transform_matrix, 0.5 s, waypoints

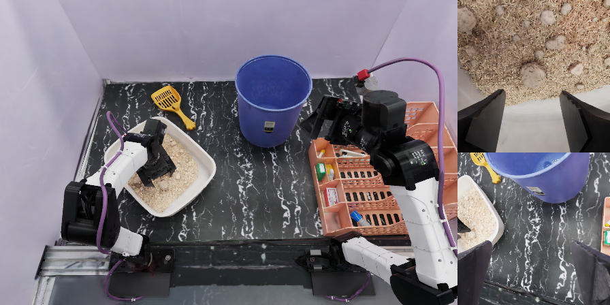R 251 -194 375, 82 31 -48, 13 -92 -38, 86. L 254 265 73, 21 15 -97, 57 -82 0, 57. Camera -182 27 972, 51 1 -86, 0 -100 -1
right matrix: 0.562 0.126 0.817 0.251 -0.249 -0.917 0.313 -0.194 0.789 -0.379 -0.484 0.375; gripper: 0.086
left matrix: 0.791 0.574 0.212 0.254 0.554 -0.819 0.151 0.265 0.261 -0.002 -0.965 0.073; gripper: 0.057

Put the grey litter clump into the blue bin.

right matrix: 0.562 0.126 0.818 0.251 -0.249 -0.917 0.313 -0.194 0.789 -0.379 -0.483 0.375
left matrix: 0.777 0.574 0.260 0.266 0.557 -0.818 0.143 0.262 0.295 0.034 -0.955 0.052; gripper: 0.053
